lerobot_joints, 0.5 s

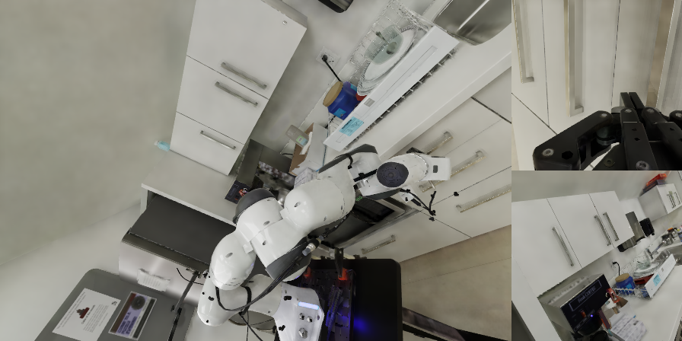R joints -78 79 42 -99 17 180 -17, 571 -360 -123, 64 17 -75, 71 23 66, 4. Camera -19 -764 544, 50 85 -16, 30 -34 -89
{"j1.pos": -78.5, "j2.pos": 79.1, "j3.pos": 42.3, "j4.pos": -99.2, "j5.pos": 17.3, "j6.pos": 180.2, "j7.pos": -17.1, "grip.pos": 4}

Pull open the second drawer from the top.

{"j1.pos": -83.4, "j2.pos": 96.5, "j3.pos": 44.5, "j4.pos": -90.3, "j5.pos": 12.1, "j6.pos": 180.0, "j7.pos": -25.6, "grip.pos": 40}
